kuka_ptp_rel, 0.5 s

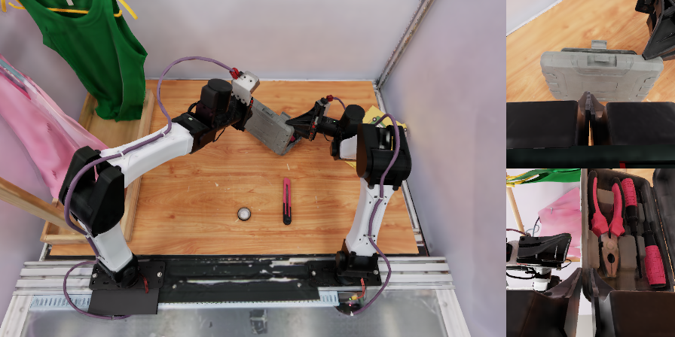R joints -5 126 60 67 -73 96, 434 -164 137, 37 93 0, -8 4 -100, 11. L joints -38 106 80 3 3 2, 431 -37 191, 70 -59 -40, -65 -76 0, 0. Camera -101 -30 844, 47 -2 -88, -1 -100 2

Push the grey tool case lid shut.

R: PTP_REL {A1 0.03, A2 -0.08, A3 0.06, A4 -0.14, A5 0.00, A6 0.01}
R: GRIP(0.0)
L: PTP_REL {A1 -2.47, A2 9.89, A3 9.14, A4 -3.21, A5 -6.95, A6 -3.82}
